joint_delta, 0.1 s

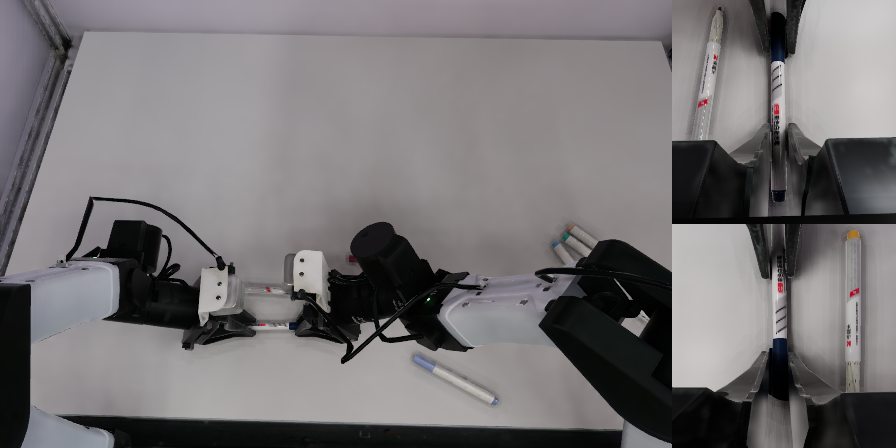R joints 50 114 50 27 -36 -21, 214 93 19, -4 88 -48, 100 3 -4, 13. L joints -1 91 30 -24 61 83, 211 172 19, 4 -88 -47, -100 -5 2, 9. Camera -21 40 780, 46 1 -89, 3 -100 0

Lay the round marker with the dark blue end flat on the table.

R511502484539503499487 L489505493516515497491
